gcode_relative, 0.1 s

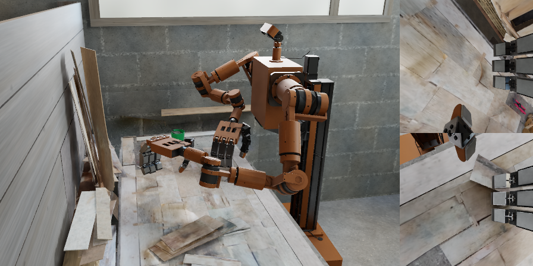R 192 65 58, -28 -30 -91, -93 -16 34, 64, tips -133 -47 136, -165 -119 129, -143 -149 127, -119 -175 117. L 523 289 119, -14 3 -99, 99 -3 -14, 78, tips -133 51 135, -170 140 127, -146 168 126, -118 191 115. Camera 564 1836 851, -10 -93 -34, -99 11 0

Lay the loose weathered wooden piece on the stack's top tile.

T1 G91 G1 X-3.8 Y2.6 Z-1.3 A0.1 B0.0 C0.7 S62.6
T2 G91 G1 X0.0 Y0.0 Z0.0 A0.0 B0.0 C0.0 S76.6
